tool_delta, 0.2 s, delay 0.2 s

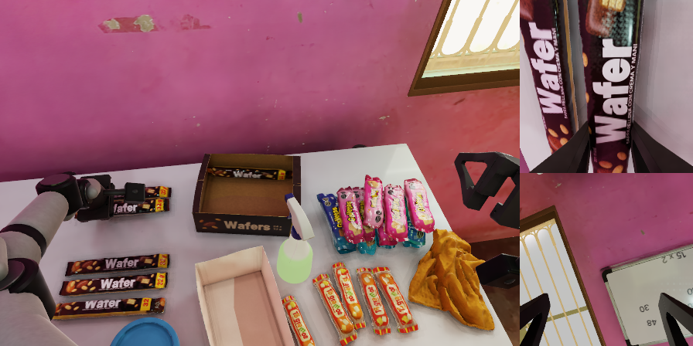R 291 363 310, -14 39 91, -94 -34 0, 89. L -363 756 521, -3 96 29, 11 30 -95, 31. Camera 778, 0 77 64, 100 0 0

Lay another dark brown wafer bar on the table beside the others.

R501498501 L500497499501500501497
